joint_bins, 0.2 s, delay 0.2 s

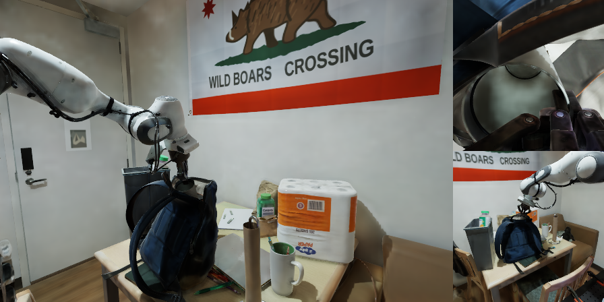R joints 2 23 0 -92 18 136 36, 758 74 351, 36 24 -90, 63 65 42, 5. Camera 220 -627 567, 74 66 -11, 66 -75 -2

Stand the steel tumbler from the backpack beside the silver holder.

127 113 125 131 126 109 130 0
